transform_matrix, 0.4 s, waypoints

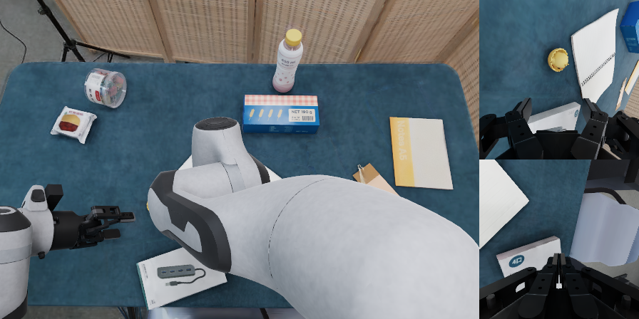R 302 2 96, -56 0 -83, -81 -19 55, 1. L 368 227 99, 20 -66 -72, 38 -62 68, 65. Camera 232 -34 842, 37 0 -93, 0 -100 1
right matrix: 0.154 -0.813 -0.562 0.302 -0.983 -0.185 -0.001 0.002 -0.104 0.552 -0.827 0.096; gripper: 0.001
left matrix: 0.901 0.384 0.203 0.368 0.415 -0.623 -0.663 0.227 -0.128 0.682 -0.720 0.099; gripper: 0.065

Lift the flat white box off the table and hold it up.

right matrix: 0.335 -0.763 -0.553 0.312 -0.937 -0.330 -0.112 0.015 -0.097 0.556 -0.826 0.060; gripper: 0.000
left matrix: 0.940 0.119 0.319 0.258 0.341 -0.335 -0.878 0.221 0.003 0.935 -0.355 0.099; gripper: 0.071
